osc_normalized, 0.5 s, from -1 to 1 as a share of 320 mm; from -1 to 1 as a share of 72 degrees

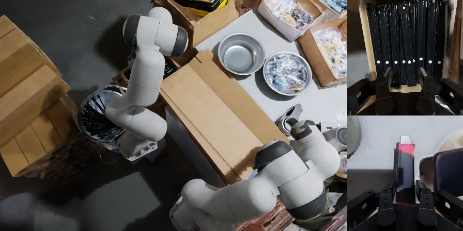R 619 -353 43, 16 -9 -98, 70 -69 17, 34. L 255 589 -86, -1 0 -100, -4 -100 0, 46. Camera -32 -59 1249, 16 21 -96, 79 -62 0

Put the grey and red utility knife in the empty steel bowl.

[0.026, 0.254, 0.254, 0.018, -0.008, -0.064, 0.99, 0.000, 0.000, 0.000, 0.000, 0.000, 0.000, -0.08]
